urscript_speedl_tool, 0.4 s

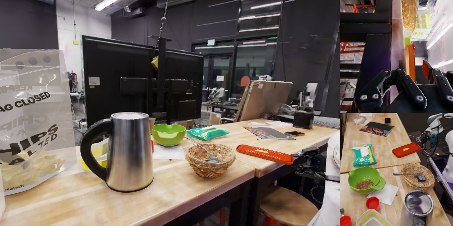R 558 316 708, -99 -1 12, 1 -100 1, 42. Camera 323, 1 17 99, 100 -4 0

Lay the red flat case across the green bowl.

speedl(in_tool([0.000, 0.000, -0.001, 0.01, 0.00, 0.00]), a=5)
rq_move(255)
